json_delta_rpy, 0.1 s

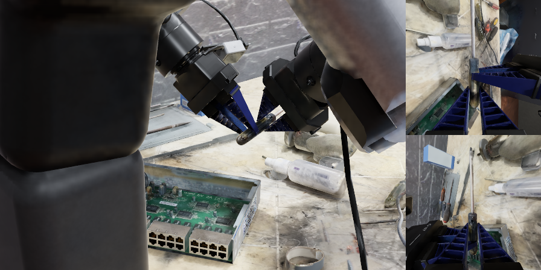R 363 88 133, 13 72 -68, 22 -69 -69, 19. L 333 90 126, 39 -65 -65, -3 -71 70, 19. Camera -301 -571 544, 57 70 -42, 78 -63 0

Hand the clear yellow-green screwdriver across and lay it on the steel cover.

{"right": {"grip": 0.00}, "left": {"grip": 0.00}}
